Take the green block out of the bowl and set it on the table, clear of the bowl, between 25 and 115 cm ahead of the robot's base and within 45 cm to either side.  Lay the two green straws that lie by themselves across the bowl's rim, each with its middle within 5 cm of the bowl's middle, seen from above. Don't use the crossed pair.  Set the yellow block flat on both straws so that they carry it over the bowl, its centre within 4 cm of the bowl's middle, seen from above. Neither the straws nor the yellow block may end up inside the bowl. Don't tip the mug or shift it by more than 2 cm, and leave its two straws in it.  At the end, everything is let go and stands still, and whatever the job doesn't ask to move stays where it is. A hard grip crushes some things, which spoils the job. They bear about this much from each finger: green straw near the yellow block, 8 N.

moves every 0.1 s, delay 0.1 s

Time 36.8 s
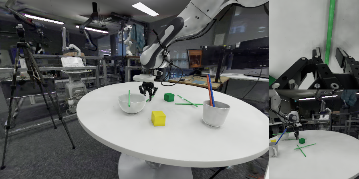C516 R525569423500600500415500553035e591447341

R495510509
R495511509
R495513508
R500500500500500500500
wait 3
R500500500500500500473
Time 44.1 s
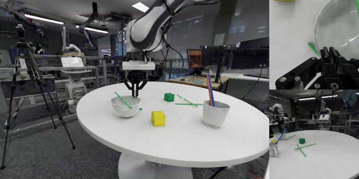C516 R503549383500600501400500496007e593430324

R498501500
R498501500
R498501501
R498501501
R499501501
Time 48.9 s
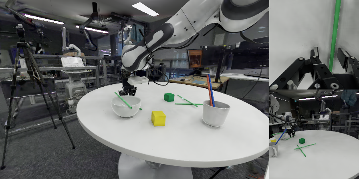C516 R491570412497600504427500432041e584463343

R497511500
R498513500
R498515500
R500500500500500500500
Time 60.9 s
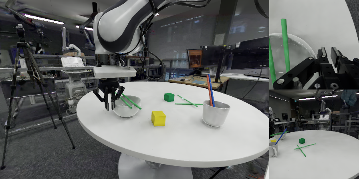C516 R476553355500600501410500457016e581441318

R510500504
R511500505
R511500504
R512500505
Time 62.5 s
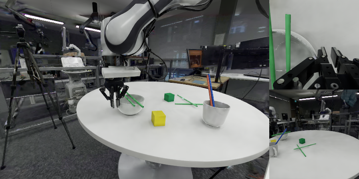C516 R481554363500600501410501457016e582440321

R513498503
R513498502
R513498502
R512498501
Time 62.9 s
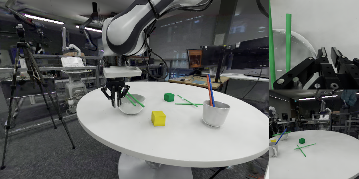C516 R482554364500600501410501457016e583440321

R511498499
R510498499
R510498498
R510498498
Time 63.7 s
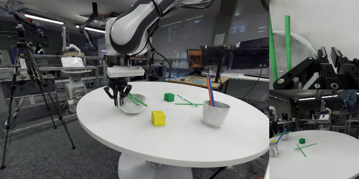C516 R484554365500600501410501456016e584438321

hold
R498501499
R497501500
R497501500
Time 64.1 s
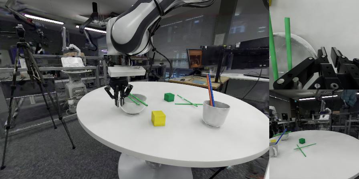C516 R485553364500600501410500457016e585437321

R497501500
R497501500
R497501500
R497501500
R497501500
R497501500
R497501500
R497501500
R497501500
R497501500
R498501500
R498501500
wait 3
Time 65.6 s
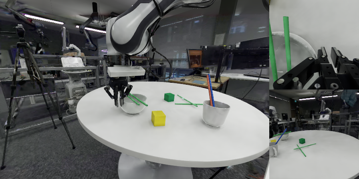C516 R485554365500600501410500457016e584438321

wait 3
R503497489
R505494479
R519487467499490500500
R533480458499479500500
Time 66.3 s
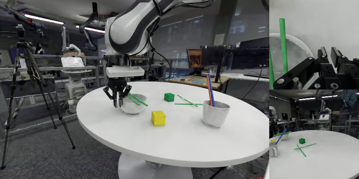C516 R483554361500600500411500454016e585436319

R552471459500467500500
R567465463501458500500
R581467475501453500500
R590472486502451501500
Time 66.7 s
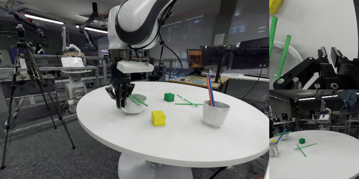C516 R493547349500600497435498424016e593426316

R594482500503450501500
R594491508503450501500
R589499514503451501500
R583503516502453501500
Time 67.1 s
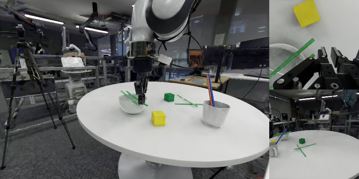C516 R513544351500600498474498403016e606416314

R560502509502467501500
R539499502502481501500
R521496495502491501500
R512495492501496501500
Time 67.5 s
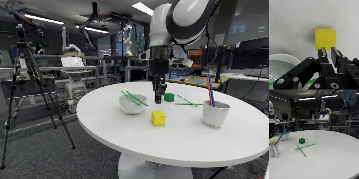C516 R528546356501600498506498400016e613412313

R510495493
R510495496
R510496498
R508497499
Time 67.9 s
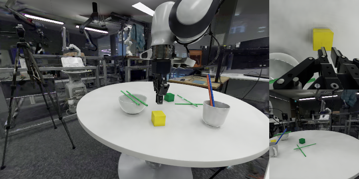C516 R529545355500600499509499400016e615411312

R505498499
hold
hold
R498501500
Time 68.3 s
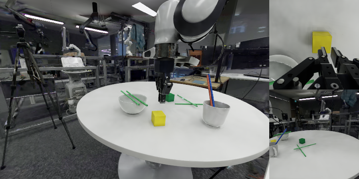C516 R531544354500600499509499400016e617410311

R498501501
R498501501
R498501501
R498501501
R498501501
R498501501
R498501501
R498501501
R498501501
R498501501
R498501501
R498501501
R498501501
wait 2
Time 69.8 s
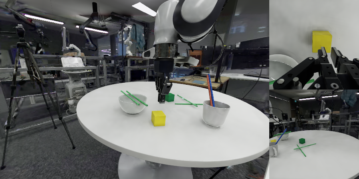C516 R530544354500600499509499400016e616410311

hold
hold
hold
hold
R501505500501500500540
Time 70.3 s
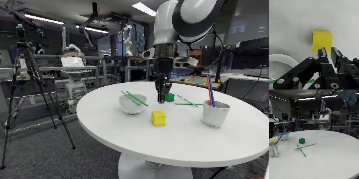C516 R530545354500600499509499400016e616411311

R501509500501500500540
R500518500501500500540
R500525501501499500540
R500531501501499500540
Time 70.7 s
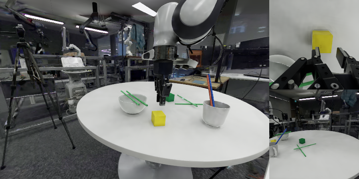C516 R530547354499600498509499400042e615412312

R500533502501499500536
R501534503502499499527
R501533504503499499518
R500531505503499499509
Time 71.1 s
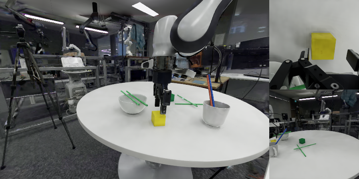C516 R530556354499600497509497400077e610415316

R499530505
R498520504
R498512503
R497505503503500500500
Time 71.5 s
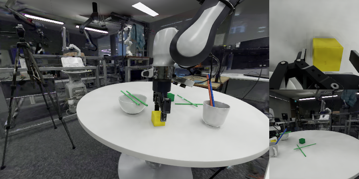C516 R530564354499600497510497401082e607418320

R498500502503500500500
R499499502503500499500
R499500502503500499500
hold
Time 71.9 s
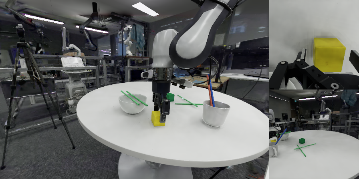C516 R530565355499600498510498401082e606419320

hold
R501500500501500500460
R501500501501500500460
R501500501500500500460
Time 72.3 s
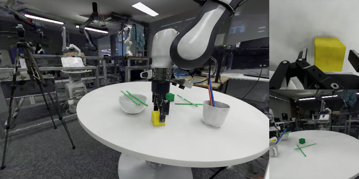C516 R529565355500600499510499400074e605419320

R501500500500500500460
R501500499500500500460
R501501499500500500460
R503481499500500500460
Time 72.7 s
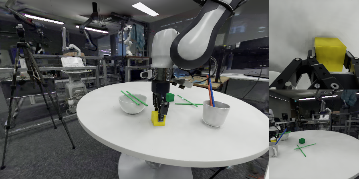C516 R529565355500600500510500400050e606418320

R504460499500500500460
R505433499
R508411497
R501410500498514500490
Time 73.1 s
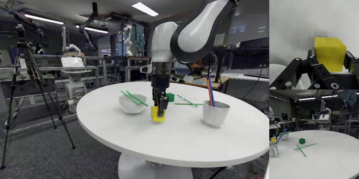C516 R529557357500600501509501400050e609416317

R495418504498528500490
R482443514497540500490
R470466523496547500490
R460486531496550500490
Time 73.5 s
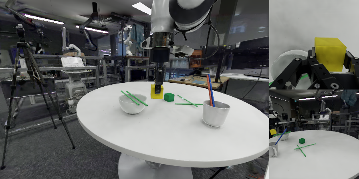C516 R525532361499600504475504403050e617410311

R453498536495552500490
R449508538495552500490
R447513539495552499490
R450519535496546499490
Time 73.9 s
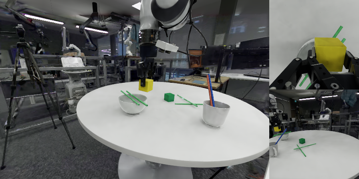C516 R514531371498600503434501425050e610415316

R454522531496540498490
R464523522496526498490
R473522515496514498490
R481518508496506499490
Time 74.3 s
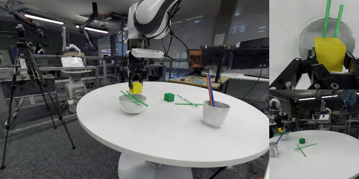C516 R502538382499600503410501456050e599425323

R488513504497503499490
R492507501497502499490
R494504500497501499490
R495501498497501499490
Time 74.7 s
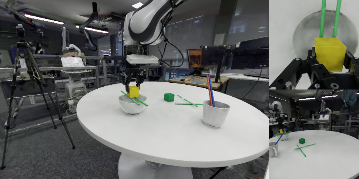C516 R500542383499600503409501458050e595429325

R496500498497501499490
R498500497497500499490
R498500497497500499490
R499500497497500499490
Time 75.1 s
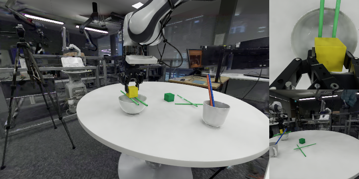C516 R499542384499600503409500458050e595430325

R499499497497500499490
R499499497497500499490
R499499497
R498500497
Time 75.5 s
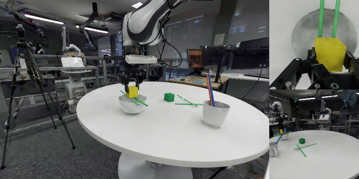C516 R499542383500600502409501459050e594430326

R499500498
hold
hold
hold
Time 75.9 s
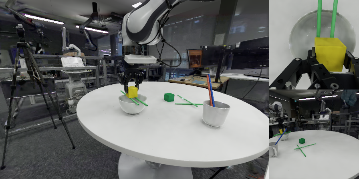C516 R499543383500600500409500459050e594430326

hold
hold
hold
hold
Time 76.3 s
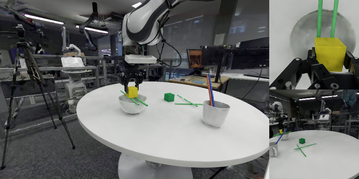C516 R499543383500600500409500458050e594430326

R501499500500500500524
R500499500500500500524
R501499500500500500524
R501499500500500500517
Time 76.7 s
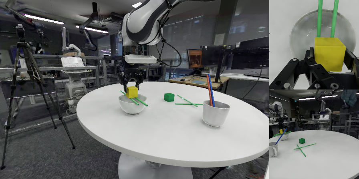C516 R499542383500600500409500458066e594430326

R501490500500500500508
R501481500
R501464499
R502449499
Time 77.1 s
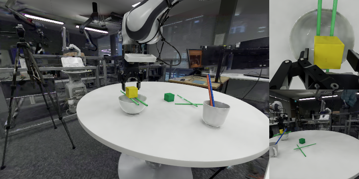C516 R498539383500600500409500458074e595429325

R503440498
R503438498
R503457498
R503477498
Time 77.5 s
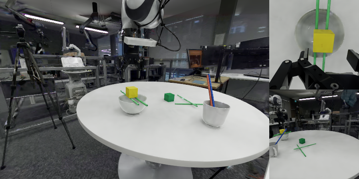C516 R498523383500600500409500458074e598426323

R503494499
R502503499
R502504499
R501504500
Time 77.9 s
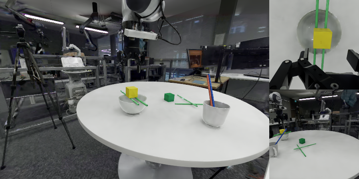C516 R498519383500600500409500458074e599424322

R501504500
R501504500
R501502500
hold
hold
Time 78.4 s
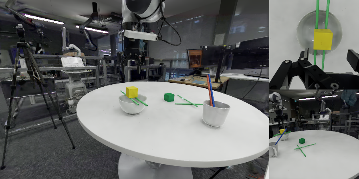C516 R499520383500600500409500458074e599424322

hold
hold
hold
hold
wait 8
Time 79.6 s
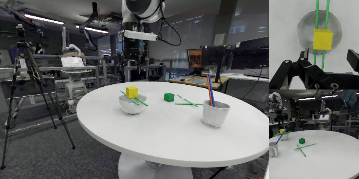C516 R499520383500600500409500458074e599424322

done
